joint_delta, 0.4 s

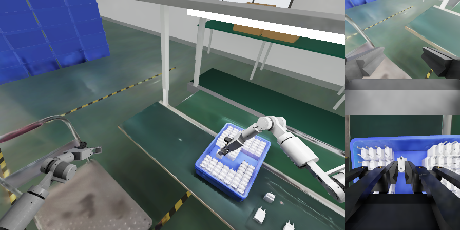R joints 130 -70 -100 -54 43 73 -38, 682 -289 133, 24 29 -93, 77 -64 0, 13. L joints 79 96 -97 -81 12 43 -17, 688 472 161, 74 -1 -67, -1 -100 0, 74. Torso joints 176. Base. Camera 105 -1 956, 74 1 -68, 1 -100 0

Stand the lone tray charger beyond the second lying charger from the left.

R433565536334536587541489 B500500502
